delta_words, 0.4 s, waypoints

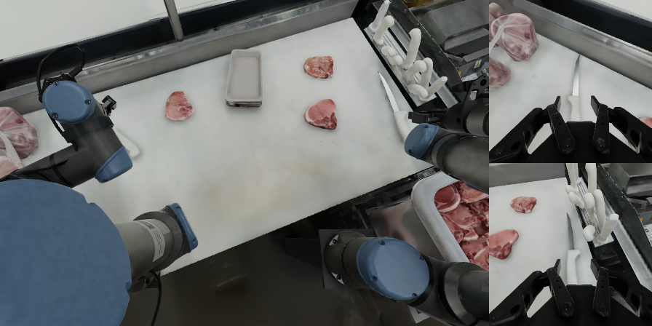R 550 655 351, -8 84 53, 99 0 16, 65. L -421 654 318, -38 87 31, 62 0 78, 65. Camera 749, 1 96 28, 100 -2 0

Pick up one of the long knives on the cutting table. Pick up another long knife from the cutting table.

R left 6 down 74 away 36 tipaway 0 close 1 L left 2 down 74 near 2 tipaway 0 open 1
